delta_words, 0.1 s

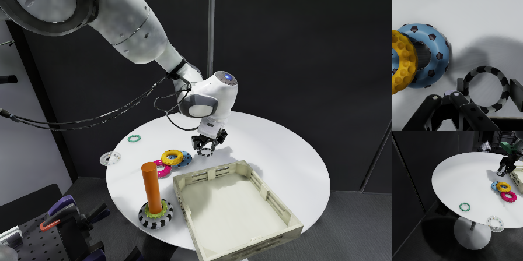R 37 479 682, -14 94 30, 92 1 40, 58. Camera 536, 0 49 87, 100 0 0

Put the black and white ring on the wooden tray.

R right 12 down 24 away 9 tipaway 0 close 17
